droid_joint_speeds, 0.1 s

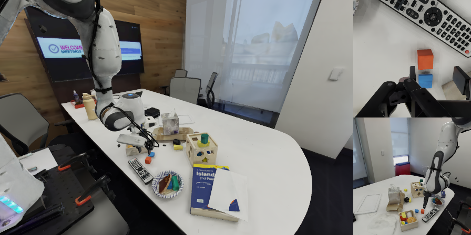R joints -10 38 8 -142 5 188 -34, 463 -8 93, 13 6 -99, -39 92 0, 55. Camera 114 -529 591, 70 57 -43, 63 -77 -1

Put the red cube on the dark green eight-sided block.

[0.09, 0.09, -0.05, 0.05, 0.01, 0.05, -0.02, 0.36]
